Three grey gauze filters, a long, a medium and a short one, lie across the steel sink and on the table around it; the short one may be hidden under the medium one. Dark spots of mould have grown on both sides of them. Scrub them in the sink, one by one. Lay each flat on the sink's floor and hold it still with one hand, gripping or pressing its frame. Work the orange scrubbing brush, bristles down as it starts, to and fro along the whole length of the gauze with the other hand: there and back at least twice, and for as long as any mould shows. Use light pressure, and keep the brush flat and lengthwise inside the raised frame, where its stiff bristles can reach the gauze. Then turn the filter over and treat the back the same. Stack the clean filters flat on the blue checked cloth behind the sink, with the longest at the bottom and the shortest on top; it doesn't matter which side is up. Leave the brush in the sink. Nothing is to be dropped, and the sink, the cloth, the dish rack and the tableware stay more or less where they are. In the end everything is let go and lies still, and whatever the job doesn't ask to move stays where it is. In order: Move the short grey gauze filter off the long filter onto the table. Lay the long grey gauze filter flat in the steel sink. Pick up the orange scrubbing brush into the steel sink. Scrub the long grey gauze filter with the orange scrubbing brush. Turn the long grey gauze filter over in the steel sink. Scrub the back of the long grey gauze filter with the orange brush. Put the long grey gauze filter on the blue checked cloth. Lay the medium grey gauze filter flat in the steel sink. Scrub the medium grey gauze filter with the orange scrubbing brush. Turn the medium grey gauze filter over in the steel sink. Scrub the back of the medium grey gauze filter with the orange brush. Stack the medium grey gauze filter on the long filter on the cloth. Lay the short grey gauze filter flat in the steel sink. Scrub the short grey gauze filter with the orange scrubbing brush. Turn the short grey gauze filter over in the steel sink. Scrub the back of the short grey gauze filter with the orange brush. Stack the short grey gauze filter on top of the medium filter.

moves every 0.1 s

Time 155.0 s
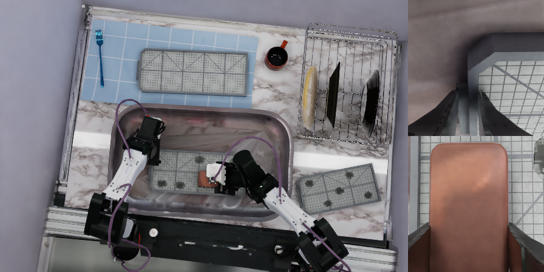C583 R506863261420560500504506600051 L453872277501599510600499496015

R496501504 L501511495
R497501504 L501511495
R492500502 L501510495
R487499499 L501511495
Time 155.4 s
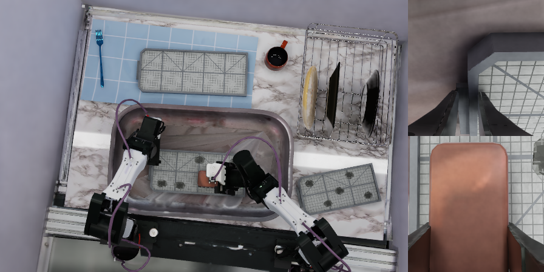C583 R506863261420560500504506600051 L453872277501599510600499496015

R477498498 L501511495
R469498497 L501511495
R462498495 L501511495
R457497494 L501511495
